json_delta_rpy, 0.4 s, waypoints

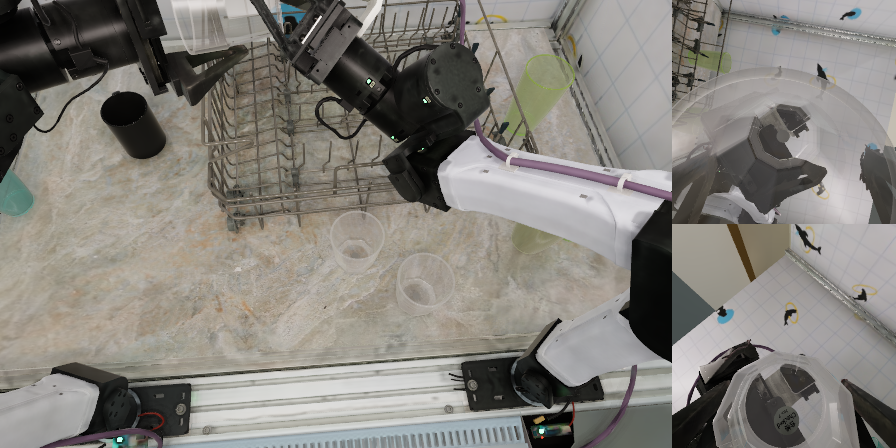R 321 37 425, 41 75 51, 74 5 -67, 69. L 306 68 428, 43 -90 -9, 20 -1 98, 95. Camera -48 -4 686, 44 -4 -90, -8 -100 0

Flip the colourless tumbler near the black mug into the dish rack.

{"right": {"position": {"x": -2.3, "y": -17.6, "z": 1.8}, "rotation": {"roll": 0.8, "pitch": -0.5, "yaw": -0.2}, "grip": 0.49}, "left": {"position": {"x": -12.9, "y": 24.4, "z": 1.8}, "rotation": {"roll": -0.1, "pitch": -0.2, "yaw": 0.0}, "grip": 1.00}}
